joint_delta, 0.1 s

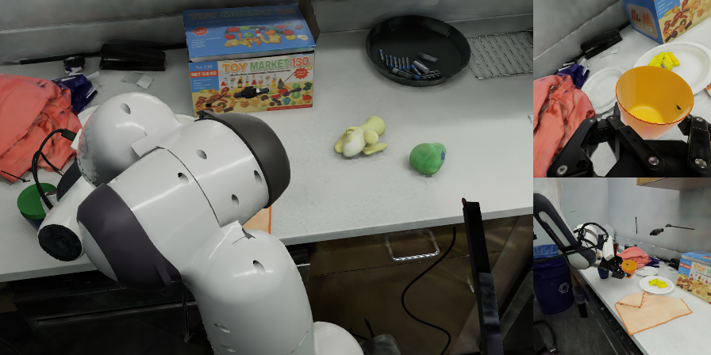R joints 27 12 -10 -132 -113 142 -8, 623 100 82, 81 -36 -47, -56 -72 -41, 69. Camera -252 119 1015, 60 -23 -76, -35 -94 0

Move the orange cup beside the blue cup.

R531443521425538468377461
